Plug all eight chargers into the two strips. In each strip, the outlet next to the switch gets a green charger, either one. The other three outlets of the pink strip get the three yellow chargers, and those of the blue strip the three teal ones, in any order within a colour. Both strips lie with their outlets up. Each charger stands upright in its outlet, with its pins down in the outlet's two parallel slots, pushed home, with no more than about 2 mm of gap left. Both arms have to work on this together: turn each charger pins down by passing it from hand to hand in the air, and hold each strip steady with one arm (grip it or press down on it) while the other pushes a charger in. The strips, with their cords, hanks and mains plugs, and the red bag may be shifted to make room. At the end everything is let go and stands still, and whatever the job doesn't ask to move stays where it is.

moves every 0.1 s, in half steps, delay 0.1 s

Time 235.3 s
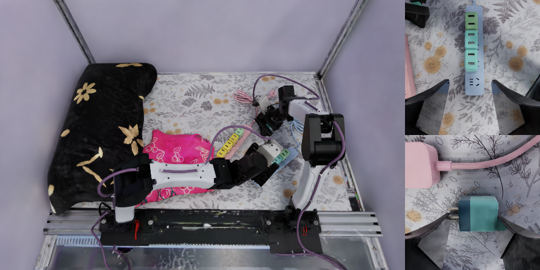C559 R565736397460587528563504578061 L552705340569550552561500421061

R505502506505502496490
R505502506505502496490
R505502506505502496490
R505500506505502496518
R505498506505502496518
R505480506505502496518
R505462506505502496500
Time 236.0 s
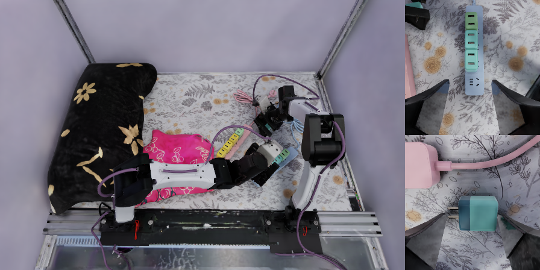C559 R566736397460587528563504578077 L552705340569550552561500421061

R505436506502510497500
R504412508499520494500
R504402512494542491479
R502396521494562488479
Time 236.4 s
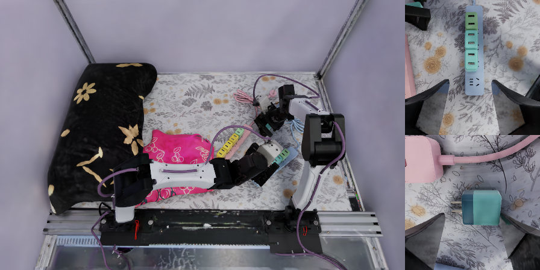C559 R567732396465590525570507571066 L552705340569550552561500421061

R501404520493584485485
R491414516491598484500
R490422515497610483500
R493424517503616482500
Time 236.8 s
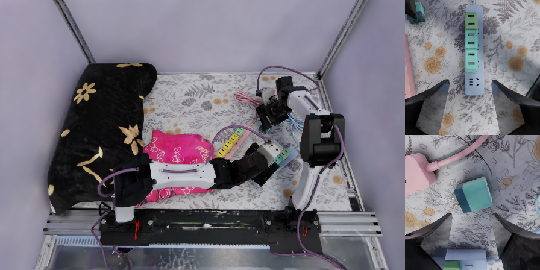C559 R567727396481595526590506542058 L552705340569550552561500421061

R497428518511622484500
R500428522520624485500
R501426523530624485500
R499422526539622486500
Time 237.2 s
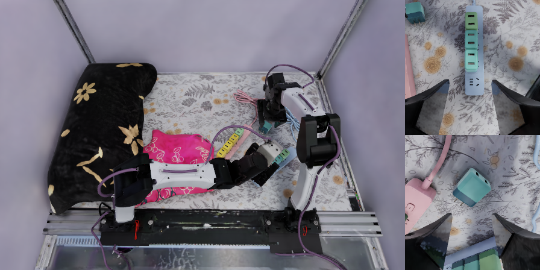C559 R567725395508596526599496484058 L552705340569550552561500421061

R499430529545608488500
R500438532550596488500
R503458531544572489500
R503478527537552492500
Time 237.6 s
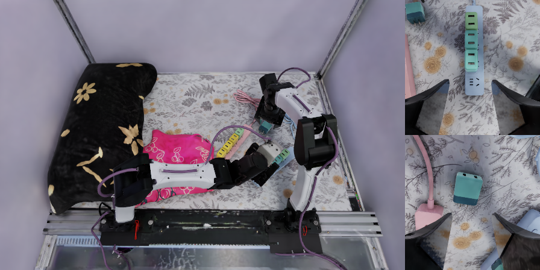C559 R566723396524593529585494448058 L552705340569550552561500421061

R503486524529532493500
R500480524526520494500
R496470527525510496500
R494468525523506494500
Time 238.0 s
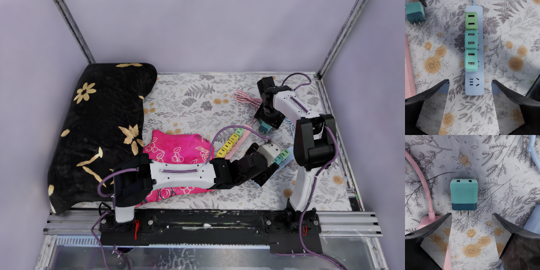C559 R567725396529591530579495439058 L552705340569550552561500421061

R495466521521504495500
R495464521521504495500
R495464521521504495500
R495464521521504495500
